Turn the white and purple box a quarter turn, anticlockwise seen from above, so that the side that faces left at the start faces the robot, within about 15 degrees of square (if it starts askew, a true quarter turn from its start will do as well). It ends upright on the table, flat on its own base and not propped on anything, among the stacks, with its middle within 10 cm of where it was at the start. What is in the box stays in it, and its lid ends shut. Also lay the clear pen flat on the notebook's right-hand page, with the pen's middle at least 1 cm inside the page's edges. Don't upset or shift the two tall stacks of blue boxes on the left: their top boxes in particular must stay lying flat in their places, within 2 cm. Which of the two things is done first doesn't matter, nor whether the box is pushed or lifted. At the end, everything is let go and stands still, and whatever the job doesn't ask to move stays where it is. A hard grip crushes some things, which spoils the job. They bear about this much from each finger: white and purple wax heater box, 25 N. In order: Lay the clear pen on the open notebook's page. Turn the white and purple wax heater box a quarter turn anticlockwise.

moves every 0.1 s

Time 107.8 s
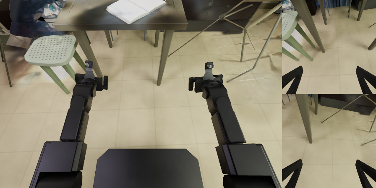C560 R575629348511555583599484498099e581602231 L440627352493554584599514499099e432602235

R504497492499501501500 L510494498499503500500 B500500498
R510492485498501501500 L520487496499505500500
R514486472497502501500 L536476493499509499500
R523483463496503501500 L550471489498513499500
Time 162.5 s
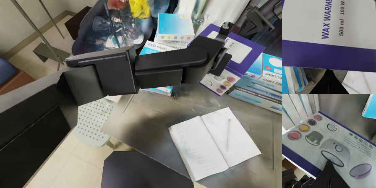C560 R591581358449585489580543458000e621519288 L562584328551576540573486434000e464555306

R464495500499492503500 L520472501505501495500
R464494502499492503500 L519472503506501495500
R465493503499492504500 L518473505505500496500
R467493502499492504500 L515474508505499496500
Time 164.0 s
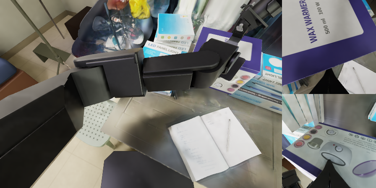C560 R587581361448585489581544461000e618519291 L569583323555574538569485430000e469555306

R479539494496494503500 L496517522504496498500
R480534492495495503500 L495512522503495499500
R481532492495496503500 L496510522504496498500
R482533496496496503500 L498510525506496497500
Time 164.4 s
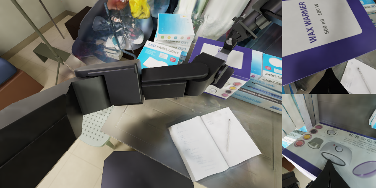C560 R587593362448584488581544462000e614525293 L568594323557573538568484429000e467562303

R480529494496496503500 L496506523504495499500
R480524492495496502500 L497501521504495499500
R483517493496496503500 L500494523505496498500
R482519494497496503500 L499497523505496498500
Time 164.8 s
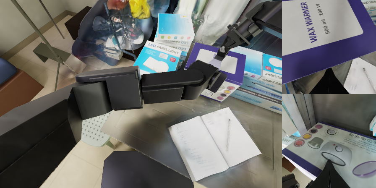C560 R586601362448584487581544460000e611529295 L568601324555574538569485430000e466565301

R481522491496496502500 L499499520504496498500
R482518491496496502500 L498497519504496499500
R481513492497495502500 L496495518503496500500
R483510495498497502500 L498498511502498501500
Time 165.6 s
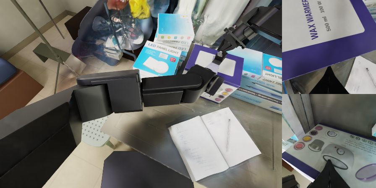C560 R586604363447584486580545461000e607532297 L567604323554574539570486430000e467566300

R500487515 L498489483
R505471512505502498500 L497471485
R507455510508503497500 L496458487
R508442500510500497540 L494444487502503498540
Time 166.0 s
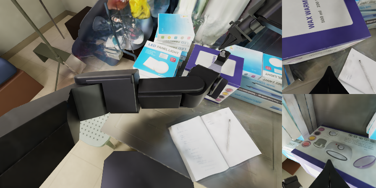C560 R590596365449586492579543457005e611527295 L564597316553577536571484431005e465564301

R508440496512501496540 L491436487504503498540
R502447487511499497540 L489443483504502497540
R498454483510498498540 L488453480503503497540e496479511
R493470490507497500540 L493473485502504499540
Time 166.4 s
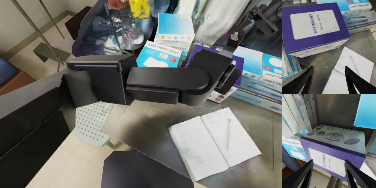C560 R596581360455589503580542457066e625518284 L559580310554575537570485430066e464556306

R489481498504496501540 L499485495502502499540
R488489503502497501525 L501492501501501500526
R489490504502497501511 L502493500501501499511
R490490505502498501500 L501492501
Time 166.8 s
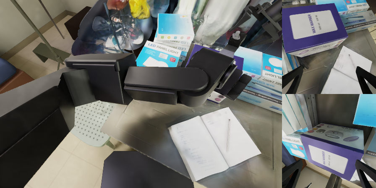C560 R596580359455589503580542458098e626518282 L558579309554575537569485430099e463556306

R490490505502498501500 L501493500
R491491504502498501500 L501493501
R495495502 L501495501
R498497501 L501497500
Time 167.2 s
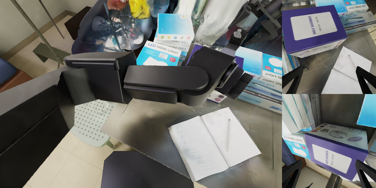C560 R594578360454589504581543460098e626517282 L558577310555575538569485429099e463555307

hold
L501498499
hold
hold
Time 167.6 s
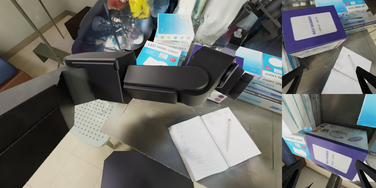C560 R594578360454589504581544460098e626517282 L558577310555575538569485429099e463555307

hold
hold
hold
hold
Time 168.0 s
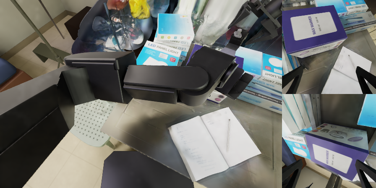C560 R594578360454589504581544461098e626517283 L558577310555575538569485429099e463555307

hold
hold
hold
hold
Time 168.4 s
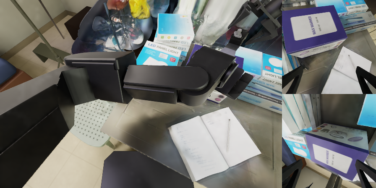C560 R594577360454589504581544461098e626517283 L558577310555575538569485429099e463555307

done
